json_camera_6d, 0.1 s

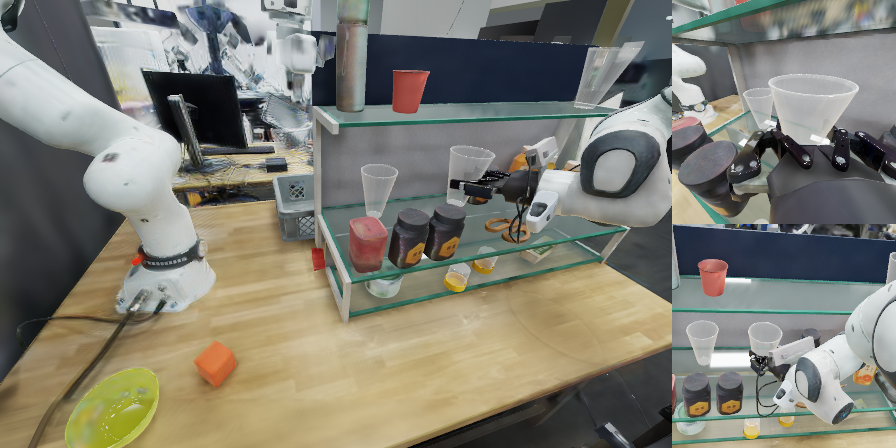R 316 -114 669, -68 -25 69, 73 -35 59, 74. Camera 537, 3 -84 -55
{"arm": {"position": [0.316, -0.114, 0.669], "rotation": [-0.096, -0.902, -0.422, 0.727, -0.353, 0.589], "gripper": 0.074}}

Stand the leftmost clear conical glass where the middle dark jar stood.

{"arm": {"position": [0.282, -0.125, 0.762], "rotation": [-0.110, -0.898, -0.426, 0.702, -0.374, 0.606], "gripper": 0.034}}
